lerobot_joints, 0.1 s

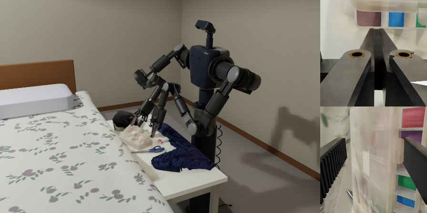R joints -37 87 20 -103 17 100 143, 493 -48 95, 61 9 -79, -72 -36 -60, 53. L joints -113 -103 163 -105 -4 118 -103, 403 46 53, 28 -4 -96, 43 -89 16, 0. Camera 948 1676 879, -32 -88 -34, -94 34 0
{"right_j1.pos": -37.0, "right_j2.pos": 87.4, "right_j3.pos": 20.0, "right_j4.pos": -102.5, "right_j5.pos": 16.8, "right_j6.pos": 100.2, "right_j7.pos": 142.6, "right_grip.pos": 71, "left_j1.pos": -112.9, "left_j2.pos": -103.5, "left_j3.pos": 163.2, "left_j4.pos": -105.1, "left_j5.pos": -3.8, "left_j6.pos": 118.0, "left_j7.pos": -102.7, "left_grip.pos": 0}

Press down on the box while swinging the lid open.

{"right_j1.pos": -37.2, "right_j2.pos": 87.1, "right_j3.pos": 19.9, "right_j4.pos": -102.5, "right_j5.pos": 16.7, "right_j6.pos": 99.7, "right_j7.pos": 142.5, "right_grip.pos": 73, "left_j1.pos": -112.7, "left_j2.pos": -103.3, "left_j3.pos": 163.2, "left_j4.pos": -105.1, "left_j5.pos": -3.7, "left_j6.pos": 117.7, "left_j7.pos": -102.7, "left_grip.pos": 0}
